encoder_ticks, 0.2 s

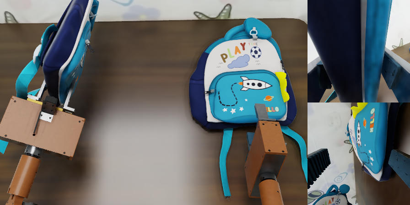R joints 68 -93 -104 -133 -26 51 108, 332 -244 133, 89 -9 -44, -44 3 -90, 87. L joints -59 -86 133 -136 66 27 -28, 408 212 233, 97 -25 0, -24 -93 -28, 45. Camera 61 9 957, 37 -1 -93, -2 -100 0
2827,995,860,533,1758,2631,3271,87,1377,1071,3563,506,2798,2350,1735,45

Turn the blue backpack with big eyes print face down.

2825,997,868,533,1770,2625,3266,88,1381,1079,3565,537,2885,2352,1797,0
